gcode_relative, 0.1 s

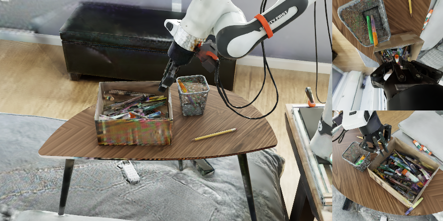R 606 47 148, 40 2 -92, 11 99 6, 21. Camera 600 1157 960, 0 -77 -63, -100 0 1

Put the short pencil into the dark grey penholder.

G91 G1 X10.6 Y5.3 Z-1.5 A0.1 B1.5 C-0.2 S21.3
